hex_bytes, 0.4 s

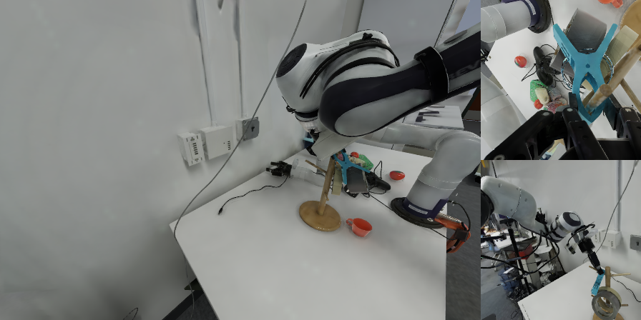R 301 220 450, 61 73 32, -78 62 7, 33. Camera 536, -2 45 89, 100 5 0

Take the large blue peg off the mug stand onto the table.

94380F614800800800FF9
